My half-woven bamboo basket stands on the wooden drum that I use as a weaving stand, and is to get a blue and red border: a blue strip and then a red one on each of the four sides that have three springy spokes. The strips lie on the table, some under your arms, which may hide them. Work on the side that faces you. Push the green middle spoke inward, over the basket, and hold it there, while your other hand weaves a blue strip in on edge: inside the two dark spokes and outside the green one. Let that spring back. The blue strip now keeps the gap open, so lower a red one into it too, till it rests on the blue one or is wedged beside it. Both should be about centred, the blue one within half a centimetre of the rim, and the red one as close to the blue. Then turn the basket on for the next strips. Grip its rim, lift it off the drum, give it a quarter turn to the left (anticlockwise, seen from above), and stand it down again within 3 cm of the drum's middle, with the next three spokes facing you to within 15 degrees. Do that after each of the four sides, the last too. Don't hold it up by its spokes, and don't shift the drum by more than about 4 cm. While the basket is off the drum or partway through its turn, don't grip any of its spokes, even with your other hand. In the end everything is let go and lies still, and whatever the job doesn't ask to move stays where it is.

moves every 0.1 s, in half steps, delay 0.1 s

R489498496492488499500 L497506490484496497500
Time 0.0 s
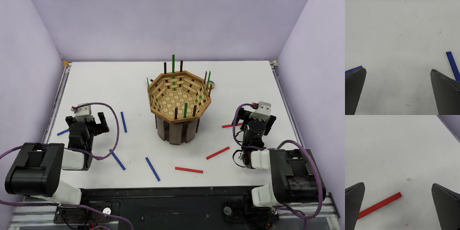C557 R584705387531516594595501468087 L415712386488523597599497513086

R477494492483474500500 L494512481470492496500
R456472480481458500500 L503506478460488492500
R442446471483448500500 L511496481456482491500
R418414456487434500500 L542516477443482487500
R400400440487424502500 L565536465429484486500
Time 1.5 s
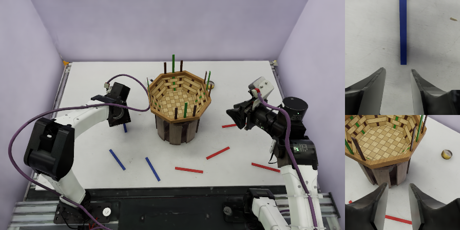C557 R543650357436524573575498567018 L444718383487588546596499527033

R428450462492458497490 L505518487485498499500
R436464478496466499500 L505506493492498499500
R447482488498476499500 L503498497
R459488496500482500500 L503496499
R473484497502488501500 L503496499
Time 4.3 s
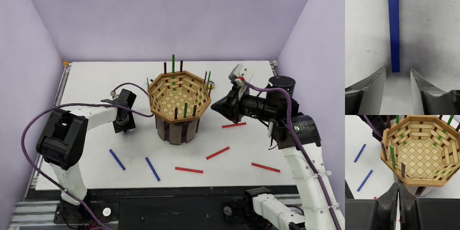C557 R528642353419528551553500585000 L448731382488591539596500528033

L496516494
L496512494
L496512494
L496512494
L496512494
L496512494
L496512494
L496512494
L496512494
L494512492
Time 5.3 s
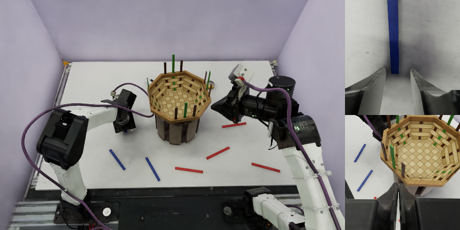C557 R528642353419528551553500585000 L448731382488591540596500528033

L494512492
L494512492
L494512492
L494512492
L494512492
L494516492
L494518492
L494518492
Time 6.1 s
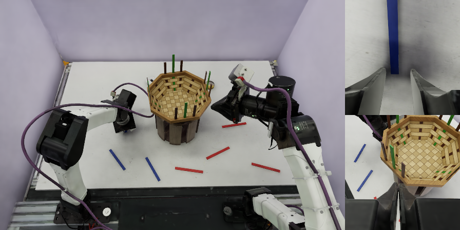C557 R528642353419528551553500585000 L448731382488591541596500528033

L494518492
L493518489
L493518489
L493518489495500502468
L493518489495500502468
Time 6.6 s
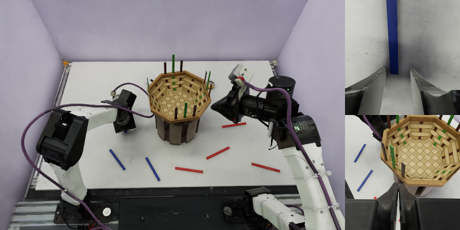C557 R528642353419528551553500585000 L448731382488590541596499528028

L494516487493500502479
L493512485493500502491
L493512485493500502491
L493512485493500502491
R485514505498500495500 L483488483497508516491
R470526513496500488500 L472466484500516530491
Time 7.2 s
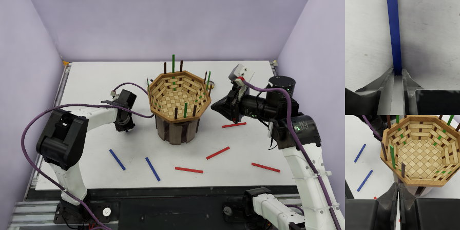C557 R528642353419528551553500585000 L448731383488590542596499528010

R438538508492490480500 L463430479509528546491
R417546507488482475500 L456394474516538557491
R418542512488480475500 L457354472527546562491
R427530515493482478500 L458328475536552566491
R459516522498490487500 L457326472538554568491
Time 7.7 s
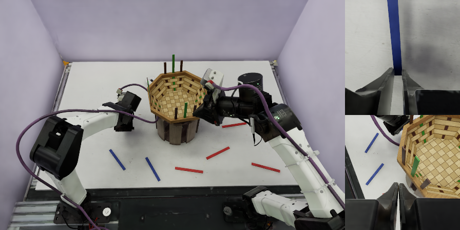C557 R513650351416541536540502591000 L446720379478582552597520510010

R478498522503494492500 L454334467536552572491
R493488521 L454340467535550576491
R499486516 L457342466535550576491
R500488511 L464342464536550574491
R501488509 L470338464538548573491
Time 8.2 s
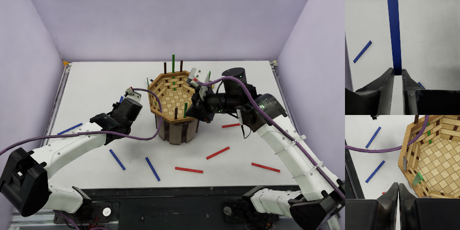C557 R508653353417546531537502593000 L443693372475559577583554485010

R501486509 L483340462541546570491
R501486509 L492344461543544570491
R501488509 L507354456544542568491
R502494507 L516358453545540566491
R501500504 L542370447545542560491
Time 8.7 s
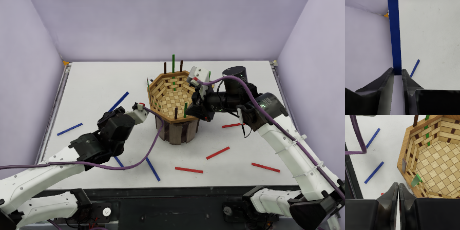C557 R508651354417546532536501593000 L445670364488532594549584478010

L558382442544542556491
L571404448541540546491
L572422457537538538491
L564444476534532529491
L560458487531528521491
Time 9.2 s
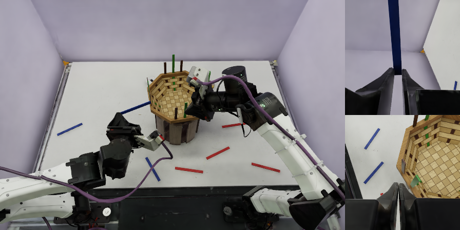C557 R508652354417546532536501593000 L461656353514510598513598488010

L553484506526522516491
L554504517521520512491
L540510520516516508491
L528504518512512502491
L510484514510506495491
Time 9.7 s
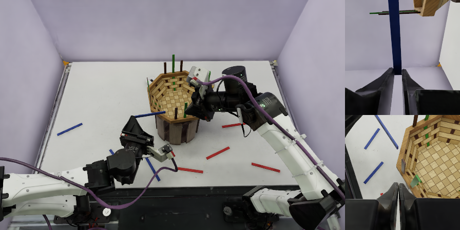C557 R508652354417546532536501593000 L471662354525505597495600496010

L504472508508504490491
L501472504508504490491
L499474504505502491491
L499476504505502493491
L499476504505502493491
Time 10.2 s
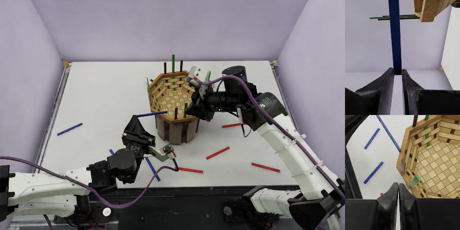C557 R508652354417546532536501593000 L472662354526503596495600498010

L499478504505502493491
L499480502505502493491
L499482502502502494491
L500488500
L500492500
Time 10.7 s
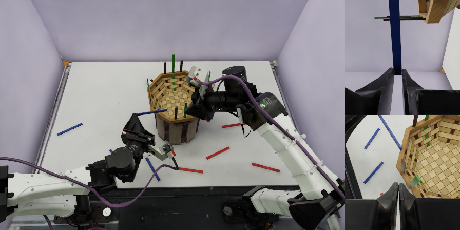C557 R508652354417546532536501593000 L472660355527500596498600500010

L500496500
hold
hold
hold
hold
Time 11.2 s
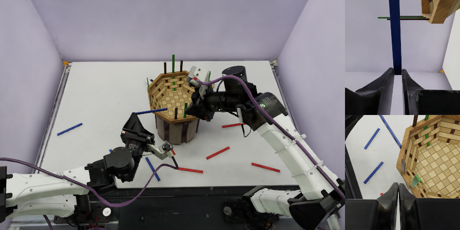C557 R508652354417546532536501593000 L472659355528500596499600501010

hold
hold
hold
hold
hold
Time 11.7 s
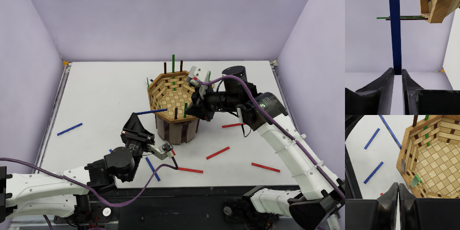C557 R508652354417546532536501593000 L472660355528501596497600500010

hold
R500498511501500503500 L500498500501498498491
R498498523 L500496500498496499491
R495498539 L502494501
R487500549 L504492499
R484496552503496503500 L504500499
R482494551506494506500 L504506499
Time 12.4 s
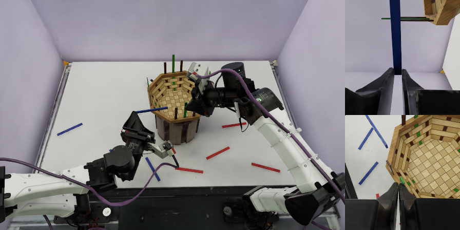C557 R509654360419547534539502592000 L472657355528500596500600500010

R484494541506494506500 L502510501
R486492535507494505500 L500508500
R486488521505494504500 L512506502499494502492
R490484511505494504500 L524504504500494500492
R490484503505494504500 L539502503
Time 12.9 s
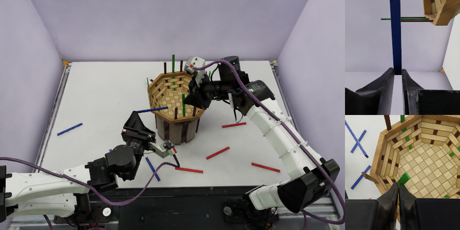C557 R507656368419547534540502592000 L473658356526501596498600499010

R492484499505494504500 L545498499
R492484499505494504500 L547492497502498494492
R492484497505494504500 L547490497503500492492
R494486498505496504500 L548492502503500492492
R495492496 L547494506502500494492
